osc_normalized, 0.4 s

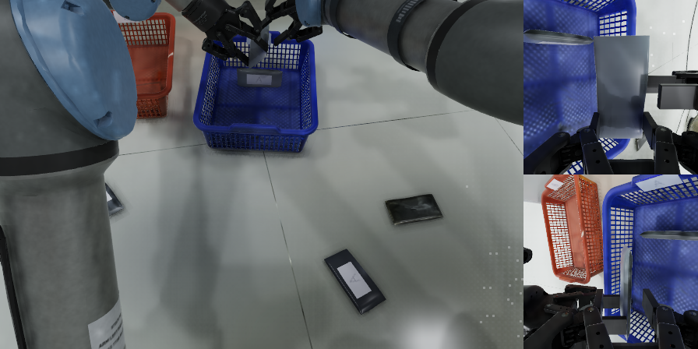R 747 -39 207, 5 71 -71, -3 -71 -71, 45. L 711 -6 182, -3 -70 -71, -4 -71 71, 49. Camera 0 -3 703, 60 -2 -80, -1 -100 2

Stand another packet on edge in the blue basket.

[0.000, 0.065, -0.067, 0.002, 0.005, 0.000, 0.91, 0.000, 0.000, 0.000, 0.000, 0.000, 0.000, 0.79]
